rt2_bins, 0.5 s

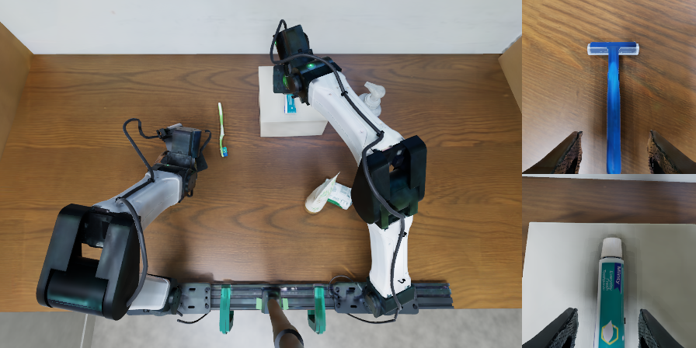R 552 -52 151, 61 1 -79, 3 -100 1, 38. L 367 241 51, 55 24 -80, 39 -92 -1, 42. Camera 62 31 792, 32 0 -95, 0 -100 0

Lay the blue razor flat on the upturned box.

0 104 87 147 128 118 126 150 133 130 121 128 128 128 140
